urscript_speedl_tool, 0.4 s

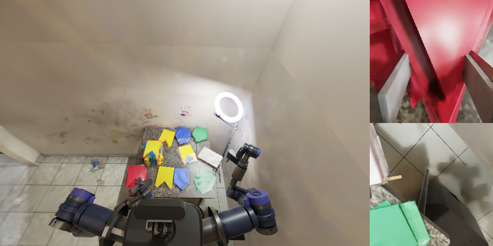R 415 1178 510, 0 100 2, 70 1 -72, 90. L -331 1281 388, -25 90 36, 86 4 50, 37. Camera 1356, 1 78 63, 100 -2 0

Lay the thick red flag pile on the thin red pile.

speedl(in_tool([0.000, 0.000, 0.000, 0.00, 0.00, 0.00]), a=5) # right
rq_move(1) # right
speedl(in_tool([-0.039, 0.003, -0.005, 0.00, 0.00, 0.00]), a=5) # left
rq_move(255) # left
